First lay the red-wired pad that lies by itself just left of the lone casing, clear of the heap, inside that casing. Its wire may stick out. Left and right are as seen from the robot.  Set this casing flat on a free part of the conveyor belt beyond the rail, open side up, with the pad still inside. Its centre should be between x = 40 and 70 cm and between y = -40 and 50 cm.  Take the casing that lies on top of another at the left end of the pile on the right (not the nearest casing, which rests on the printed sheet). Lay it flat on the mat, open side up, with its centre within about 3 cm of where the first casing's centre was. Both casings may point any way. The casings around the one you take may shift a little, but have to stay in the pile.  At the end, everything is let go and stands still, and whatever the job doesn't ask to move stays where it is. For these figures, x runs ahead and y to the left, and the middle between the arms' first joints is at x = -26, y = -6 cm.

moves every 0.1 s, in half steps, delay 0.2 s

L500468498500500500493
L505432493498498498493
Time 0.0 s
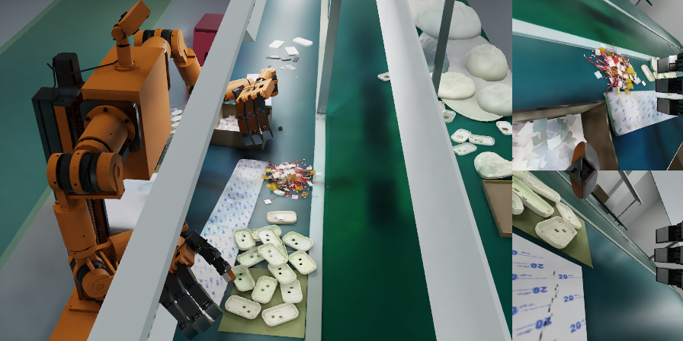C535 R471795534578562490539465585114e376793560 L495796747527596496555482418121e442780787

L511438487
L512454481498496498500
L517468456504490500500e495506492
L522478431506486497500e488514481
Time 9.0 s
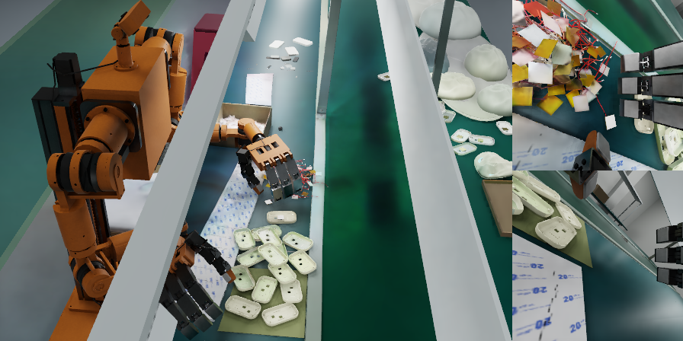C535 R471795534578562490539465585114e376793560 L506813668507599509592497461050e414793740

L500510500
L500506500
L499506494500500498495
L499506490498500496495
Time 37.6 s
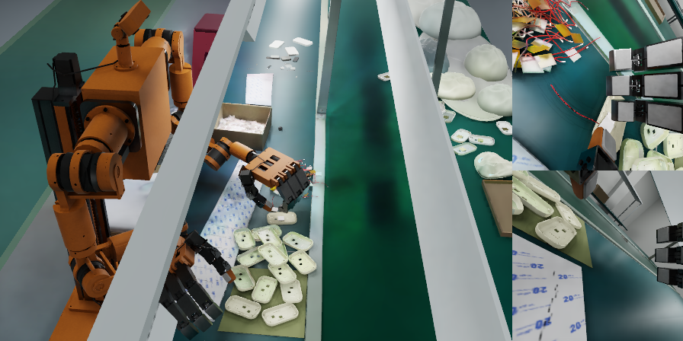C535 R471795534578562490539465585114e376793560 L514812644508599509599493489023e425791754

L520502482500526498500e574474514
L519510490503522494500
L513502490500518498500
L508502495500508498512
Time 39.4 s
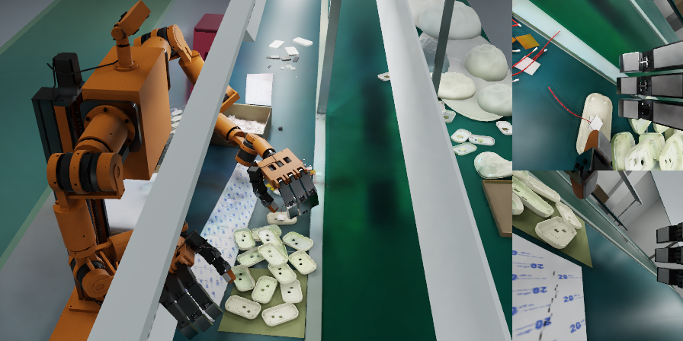C535 R471795534578562490539465585114e376793560 L518809639513599508592491461050e452780763

L506492517517560474513e587430484
L508494515516550478509e563446471
L503494510512542483507
L502496504507524491500
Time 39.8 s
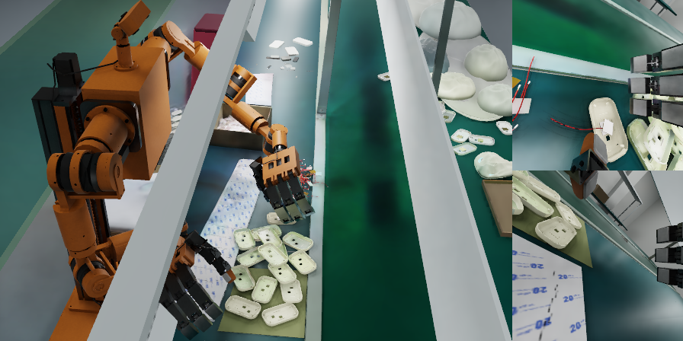C535 R471795534578562490539465585114e376793560 L519809644534594511564485425075e470767764

L498498500502506498500
hold
hold
hold
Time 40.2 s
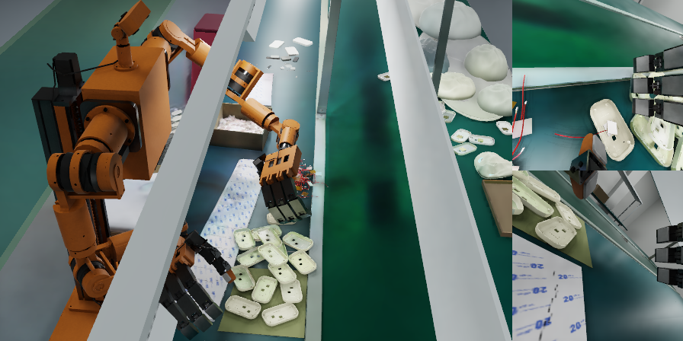C535 R471795534578562490539465585114e376793560 L519808644539592509555485418076e475762760

hold
L502508498500504500500
L502516496498506500500
L502520498
L500520498
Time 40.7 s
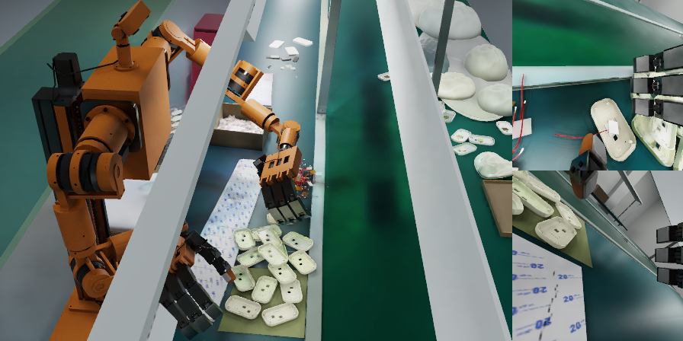C535 R471795534578562490539465585114e376793560 L519811644539592509554485417076e475762759

L498516498
L498512498
L498508496500500500488
L495506492500500500488
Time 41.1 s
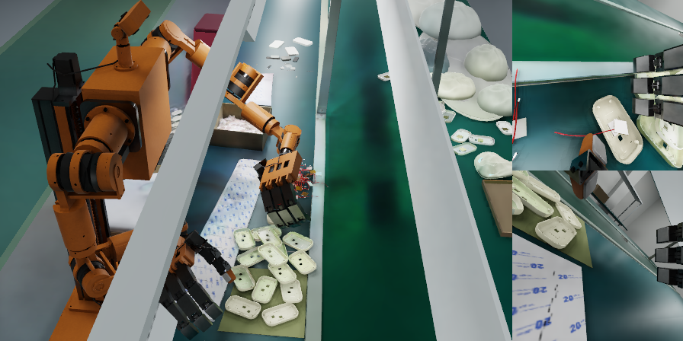C535 R471795534578562490539465585114e376793560 L519814644539592508554484417076e475763756

L497506494500500500489
L498504496500500500486
L498498498
L500494498
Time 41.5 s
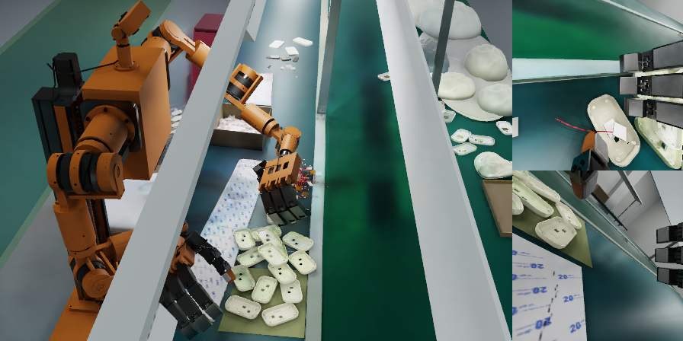C535 R471795534578562490539465585114e376793560 L519814642539592507553484417051e475763755

L504478500
L506462499
L514454500
L520450502
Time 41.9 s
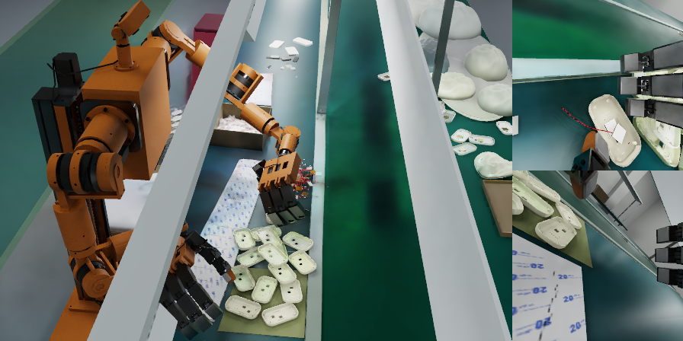C535 R471795534578562490539465585114e376793560 L518812642538592508553485417050e475763756

L514470502
L504492502
hold
hold
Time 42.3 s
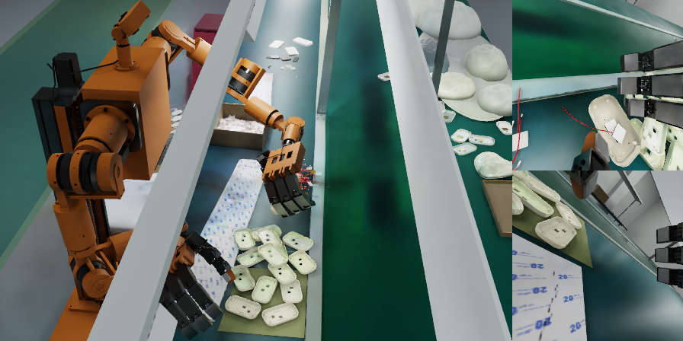C535 R471795534578562490539465585114e376793560 L522804642539592507553484417050e478759757

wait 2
L525500507500492500500
L550500517502484500500
L577500524502476498500
L594500530500468498500
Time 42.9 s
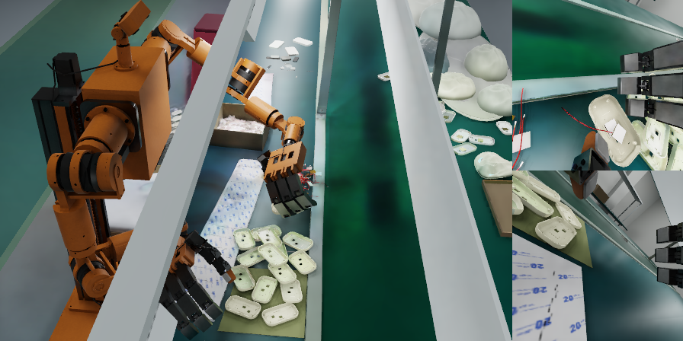C535 R471795534578562490539465585114e376793560 L526805644538592510558485420050e478759758

L596500531500466500500
L596500531500466500500
L598502531500462500495
L598508529500458500495
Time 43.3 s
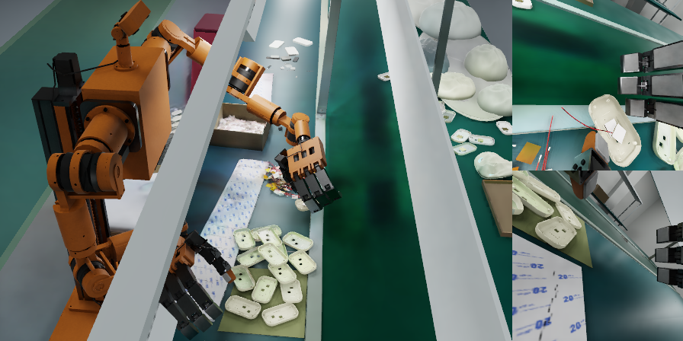C535 R471795534578562490539465585114e376793560 L546804650536591520575484436050e478759758

L600516531500454500500e487522471
L600522531500454500500e485524459
L583522525500462500500
L565526519500470502500
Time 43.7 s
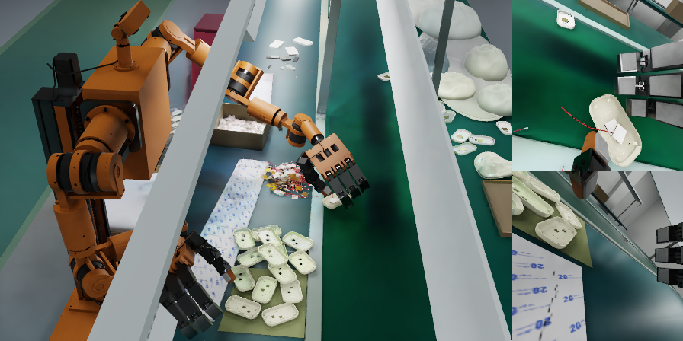C535 R471795534578562490539465585114e376793560 L566806657529591529591484461044e476761754

L537524510498482500500
L512520499
L506520501
L504516500
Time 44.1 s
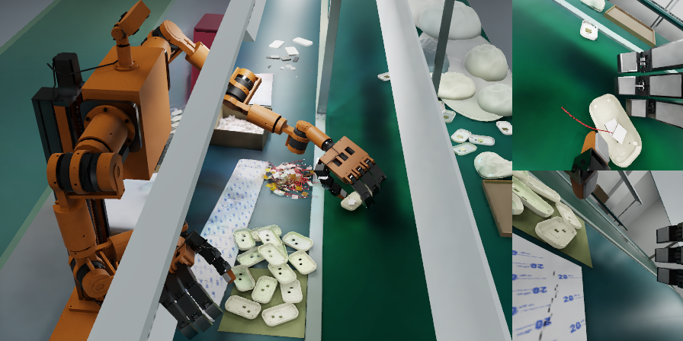C535 R471795534578562490539465585114e376793560 L578811660524591534596483478044e475763746

L500508500500500500519
L498502500500500500519
L498498504500500500515
L499494508500500500510
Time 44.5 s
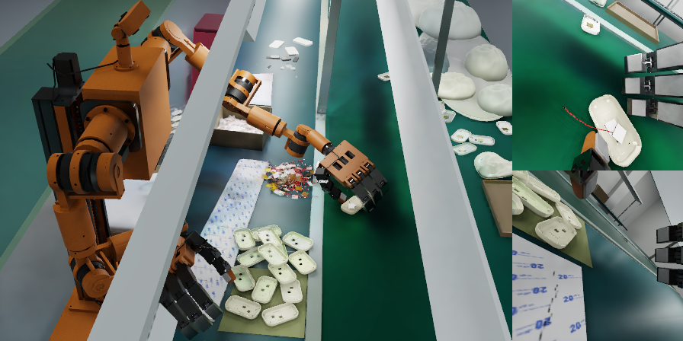C535 R471795534578562490539465585114e376793560 L579814660523591534596483478061e475764744

L499496506
hold
hold
hold
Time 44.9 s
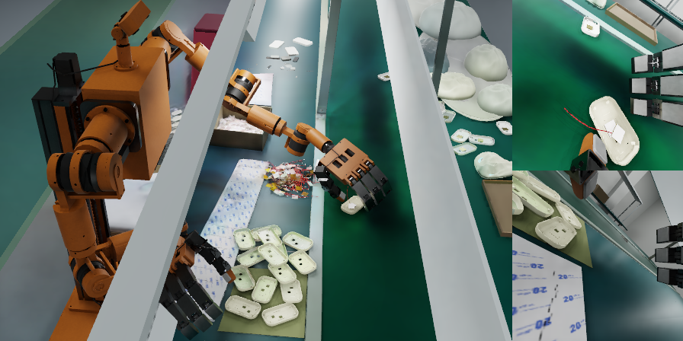C535 R471795534578562490539465585114e376793560 L578813661523591533596483478072e475764746

hold
L496478498
L492456499
L488456499502500502505
L486456498500500500505
L468470487500496498500
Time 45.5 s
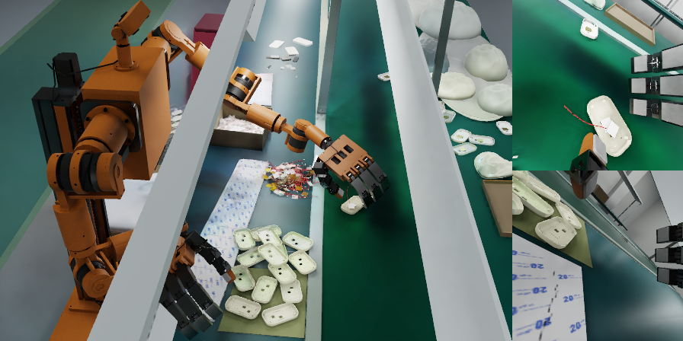C535 R471795534578562490539465585114e376793560 L576807660522592533596485478077e475764751

L451482477498490500500
L432488465496484500500
L418492455494482501500
L410490448494478499500
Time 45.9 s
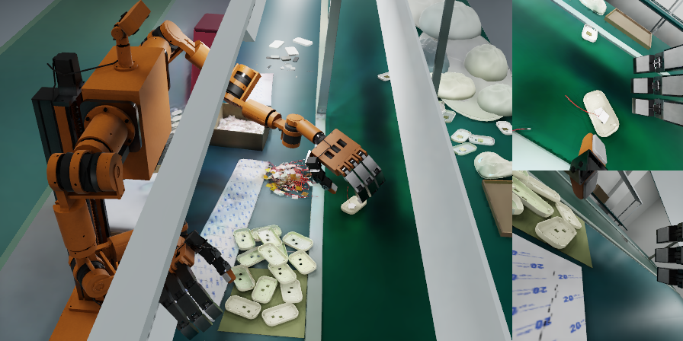C535 R471795534578562490539465585114e376793560 L568801657520592533597484484076e473765756

L403492444494478499500
L403498446492476501500
L407500446492476501500
L403504444490476501500
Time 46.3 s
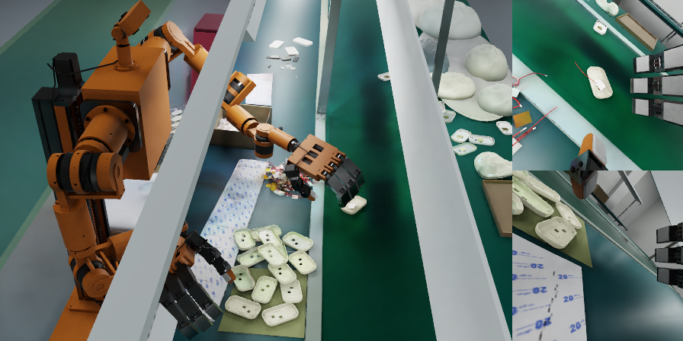C535 R471795534578562490539465585114e376793560 L547799644515594531599484503076e464773753

L397510443490474501500
L388514438490470499500
L387520440488468499500
L393516440490470499500
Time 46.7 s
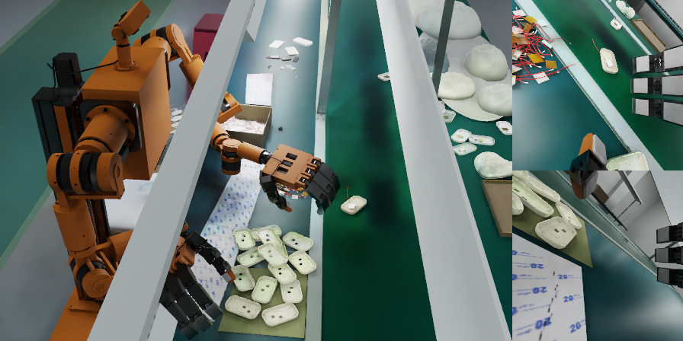C535 R471795534578562490539465585114e376793560 L525801632509596527596485523076e447782737

L401518445492474499500
L421512457492478499500
L440508468494482499500
L468502481496492500500
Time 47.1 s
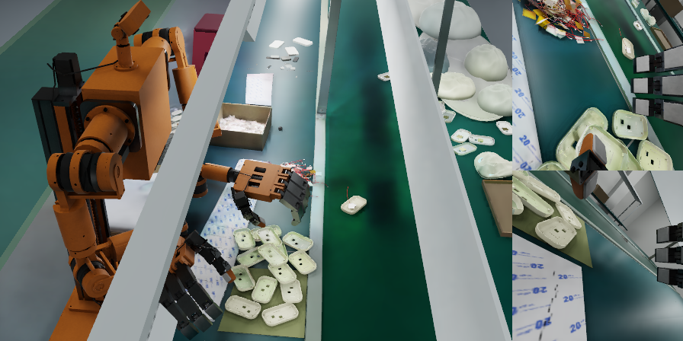C535 R471795534578562490539465585114e376793560 L504805620505598520590487542076e431784721

L491498495
hold
hold
hold
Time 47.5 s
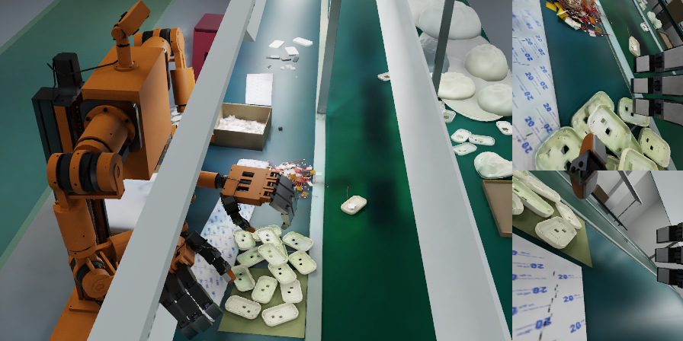C535 R471795534578562490539465585114e376793560 L500805618504598519588487546076e427782715

L502516502500498500500
L500532504500496498500
L500530502
L500524502
L500516500
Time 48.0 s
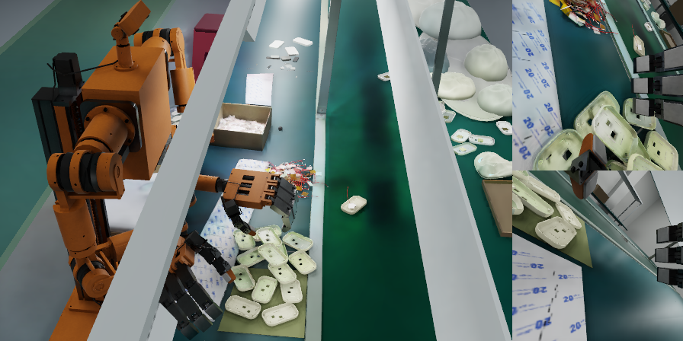C535 R471795534578562490539465585114e376793560 L501810619504598519587487548076e427782715

L502512500
L506508497500500500488
L508506495502500500488
L506502495502500500489
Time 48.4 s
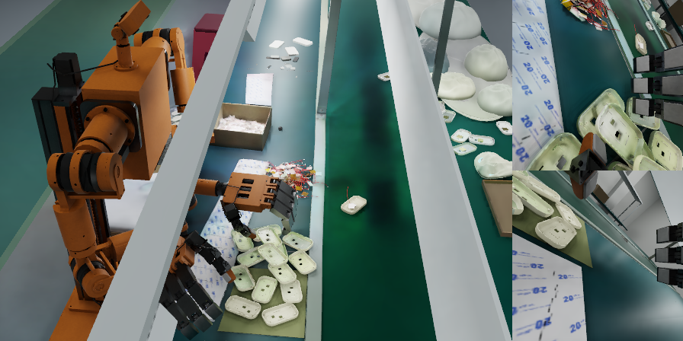C535 R471795534578562490539465585114e376793560 L501812618505598519587487548061e427782714

L504502498500500500486
L500498502
L499494506
L494492517
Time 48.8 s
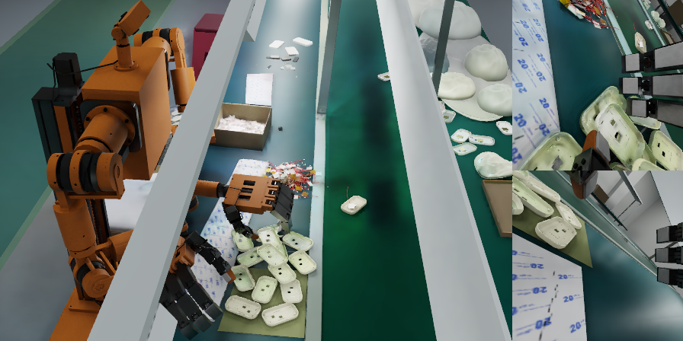C535 R471795534578562490539465585114e376793560 L502813618505598519587486548050e428782714

L489488525
L485482532
L484476536
L490486521
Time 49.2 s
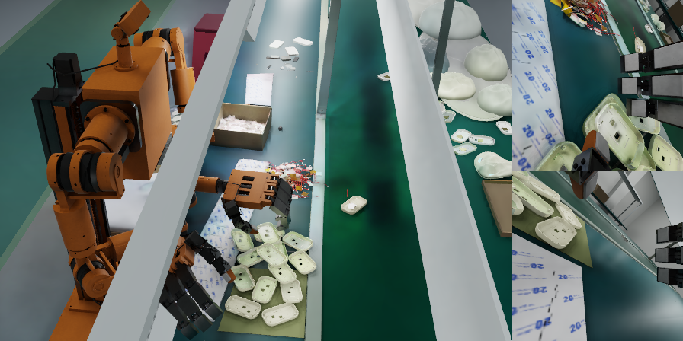C535 R471795534578562490539465585114e376793560 L501810622505598520587486548050e427783717

L496496504
hold
hold
hold
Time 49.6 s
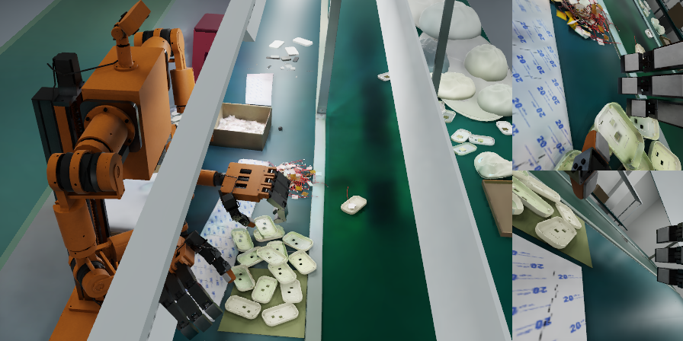C535 R471795534578562490539465585114e376793560 L499808626505598519587486548050e426786722

L521502526
L542502550
L556504568500502502500
L563502575
L545508563
L526512549
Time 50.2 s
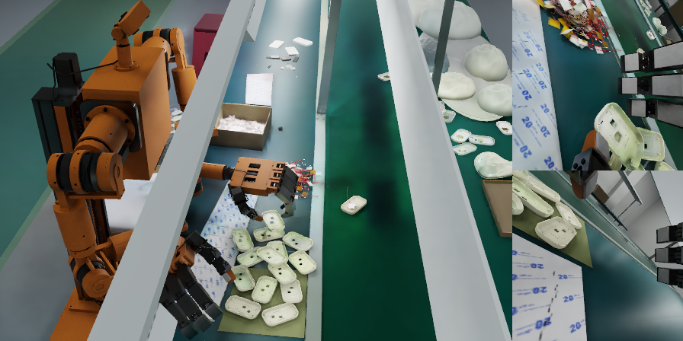C535 R471795534578562490539465585114e376793560 L507808636504598519587487547050e429788731

L514522537
L512528531
L509528525
L506524519e492504515
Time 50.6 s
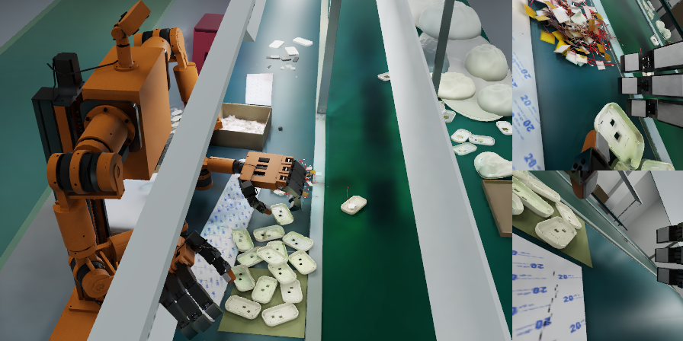C535 R471795534578562490539465585114e376793560 L513813647503598519587488547050e433789742

L501512510500500500512e491504507
L498504502500500500512
L496500502500500500513
L492496505500500500512
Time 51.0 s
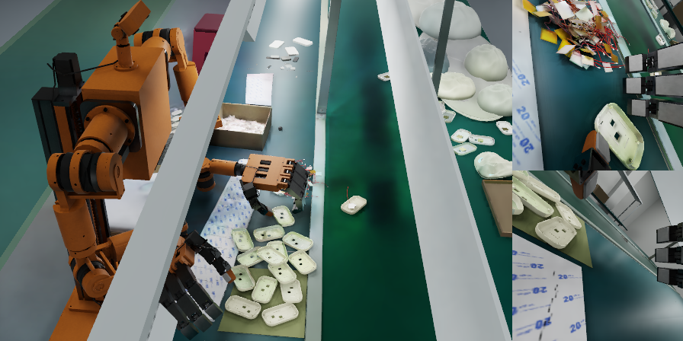C535 R471795534578562490539465585114e376793560 L514815650504598519587488547061e432789745

L494498505
hold
hold
hold
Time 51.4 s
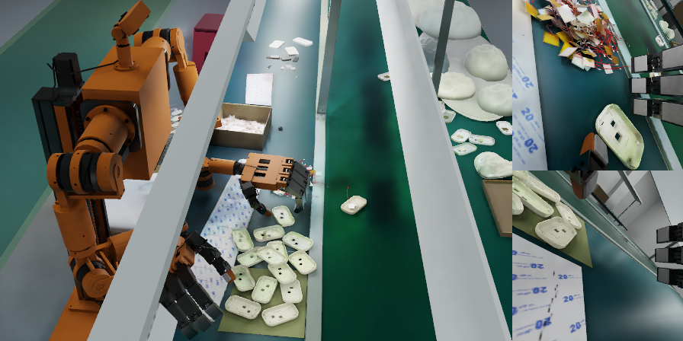C535 R471795534578562490539465585114e376793560 L514815650504598519587488547072e432789745

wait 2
L500484500
L500468500
L498458500500500500500
L498454500
L501456512
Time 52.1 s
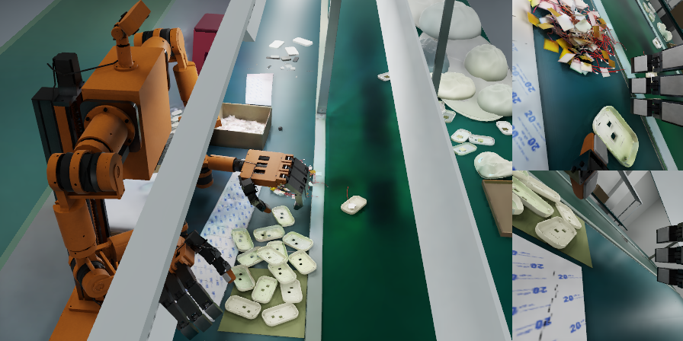C535 R471795534578562490539465585114e376793560 L513811651504598520587487547072e431789746

L503460524
L503468528e487504513
L503476528e485504514
L502486516
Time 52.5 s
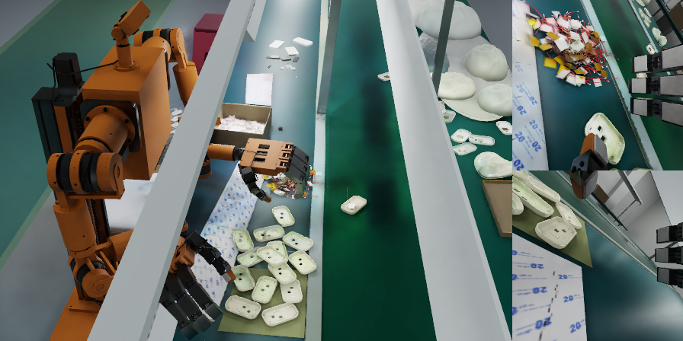C535 R471795534578562490539465585114e376793560 L514800655504598519587487547072e430790747

hold
hold
hold
hold
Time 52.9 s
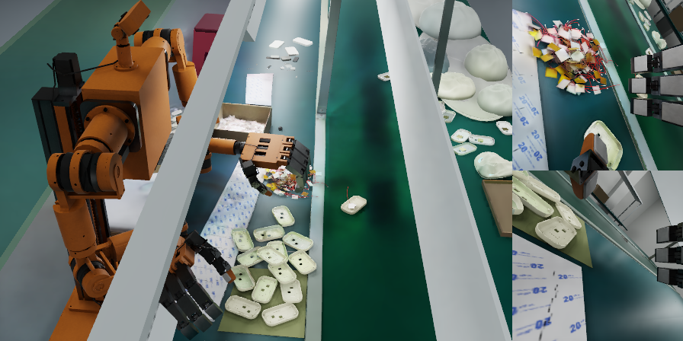C535 R471795534578562490539465585114e376793560 L514799657504598519587487547072e429790748

hold
hold
hold
hold
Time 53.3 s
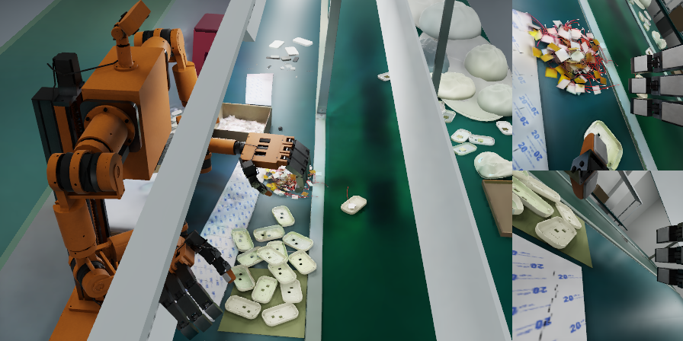C535 R471795534578562490539465585114e376793560 L514799657504598519587487547072e429790748

hold
hold
hold
hold
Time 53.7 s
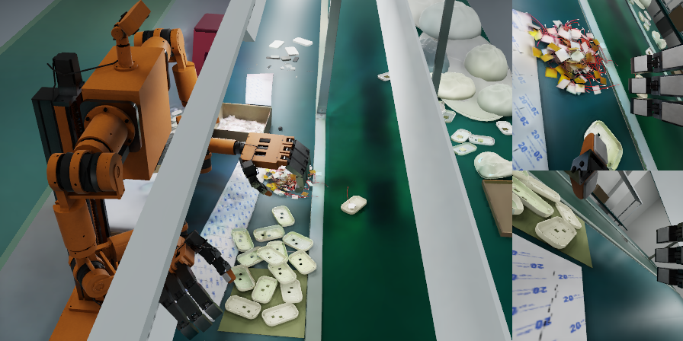C535 R471795534578562490539465585114e376793560 L514799657504598519587487547072e429790748

hold
hold
hold
hold
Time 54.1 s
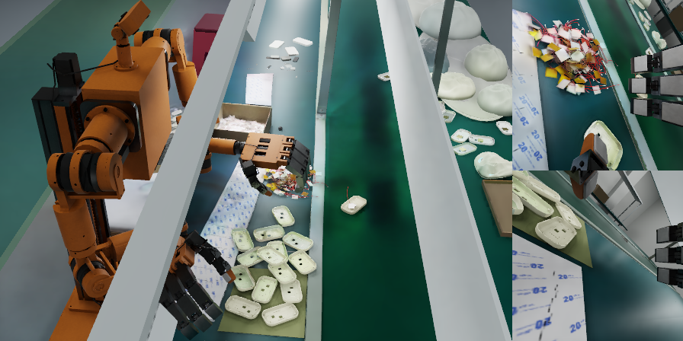C535 R471795534578562490539465585114e376793560 L514799657504598519587487547072e429790748

done
